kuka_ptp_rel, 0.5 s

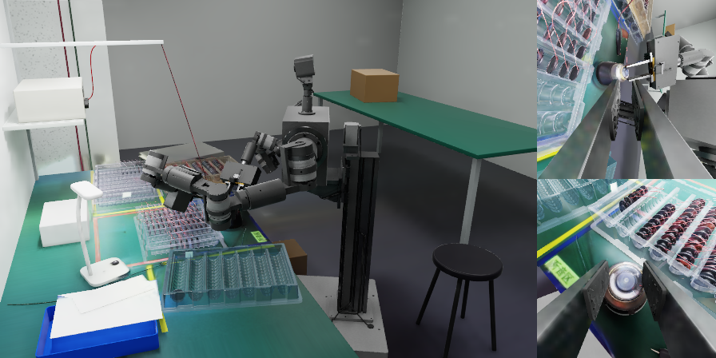R joints 145 -95 14 109 36 -79 -148, 375 53 112, 27 63 -73, 92 -40 1, 34. L joints 7 60 -15 -57 -140 91 5, 459 199 192, -35 -80 -48, -36 -36 86, 11. Torso joints 492. Base. Camera 20 1835 865, 10 -93 -34, -99 -11 0

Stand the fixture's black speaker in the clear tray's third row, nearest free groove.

R: PTP_REL {A1 0.01, A2 0.08, A3 -0.04, A4 0.22, A5 -0.17, A6 0.16, A7 -0.06}
R: GRIP(13.7)
L: GRIP(9.7)
